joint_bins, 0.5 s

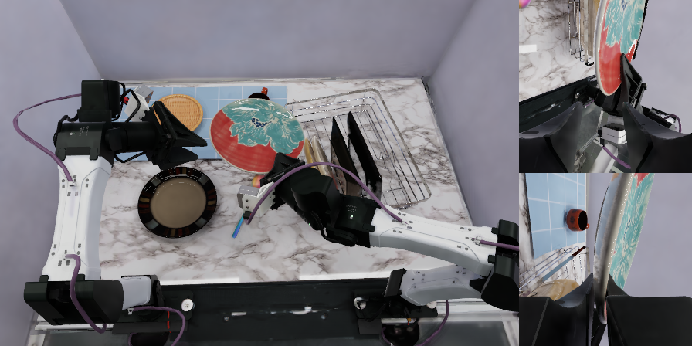R joints 64 72 54 -1 28 -74, 264 -7 272, 77 56 -30, 33 6 94, 9. L joints 0 73 86 -64 48 -43, 257 168 338, 43 -73 -54, 21 -50 84, 44. Camera -166 43 953, 50 -1 -86, -1 -100 1

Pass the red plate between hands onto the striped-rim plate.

128 128 128 127 128 128 0 128 127 128 127 128 128 133
